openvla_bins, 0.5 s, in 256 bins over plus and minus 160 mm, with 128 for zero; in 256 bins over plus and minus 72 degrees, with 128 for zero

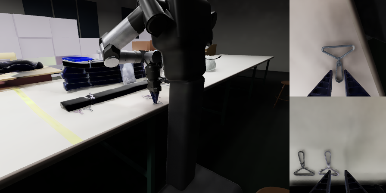R 196 -158 1443, 1 95 31, -64 24 -73, 22. L 68 36 1037, 15 94 29, 41 21 -89, 21. Camera 372, -1 -95 -31

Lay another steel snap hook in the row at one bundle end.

128 128 128 128 128 128 55 128 128 128 129 128 128 0
